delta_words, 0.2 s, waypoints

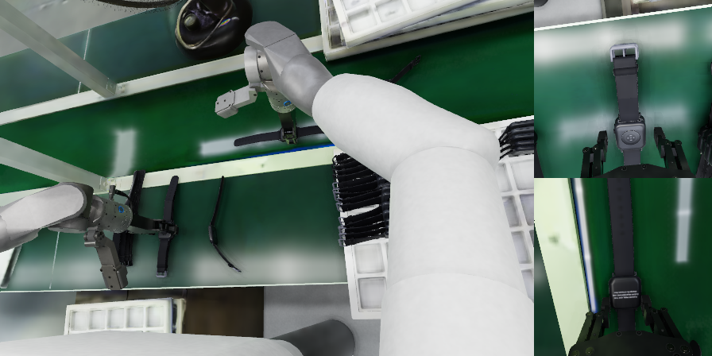R -190 704 355, -14 99 0, 1 0 100, 37. L -507 694 143, 0 100 0, -100 0 3, 57. Camera 720, -32 89 32, 94 34 0

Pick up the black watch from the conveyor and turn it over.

R right 0 tipaway 0 close 11 L right 0 open 1
